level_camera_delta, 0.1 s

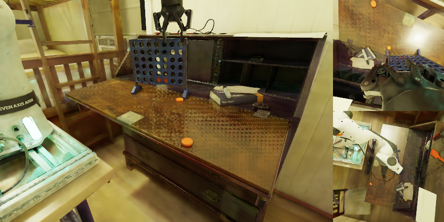R 26 30 673, 5 100 4, -94 4 34, 63. Camera 269, 0 43 90, 100 1 0

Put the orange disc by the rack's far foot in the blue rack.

R505550490527498491499
